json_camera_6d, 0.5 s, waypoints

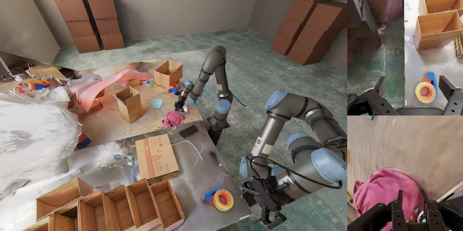R 34 -58 1501, -39 82 42, 68 -5 73, 32. L 262 337 528, -44 72 54, -30 -69 66, 88. Camera 1044, 0 -68 -73
{"right": {"position": [0.034, -0.058, 1.501], "rotation": [-0.622, -0.571, 0.536, 0.678, -0.050, 0.734], "gripper": 0.032}, "left": {"position": [0.262, 0.337, 0.528], "rotation": [-0.844, -0.131, -0.520, -0.302, -0.686, 0.662], "gripper": 0.088}}

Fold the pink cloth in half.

{"right": {"position": [0.034, -0.058, 1.501], "rotation": [-0.630, -0.566, 0.532, 0.672, -0.055, 0.739], "gripper": 0.000}, "left": {"position": [0.262, 0.337, 0.528], "rotation": [-0.844, -0.131, -0.520, -0.302, -0.686, 0.662], "gripper": 0.088}}
